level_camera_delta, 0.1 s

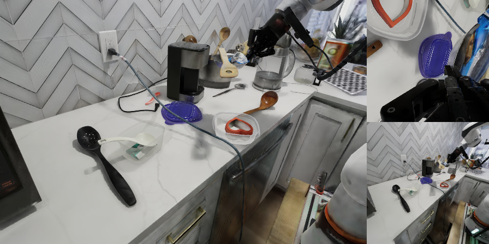R 240 200 774, -60 79 -11, -78 -61 -15, 3. Camera 462, 3 53 85, 100 -5 0

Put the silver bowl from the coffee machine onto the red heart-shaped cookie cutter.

R519532459498474503498
